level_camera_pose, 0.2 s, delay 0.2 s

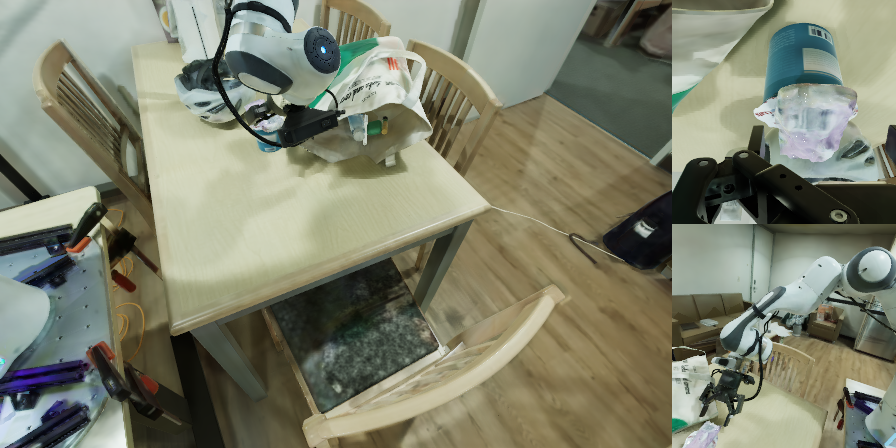R -163 468 727, -43 71 57, -80 -1 -60, 87. Camera 590, 0 78 63, 100 0 0
R459617432457571557420499440087

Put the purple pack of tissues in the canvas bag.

R457620435457571556420500439087
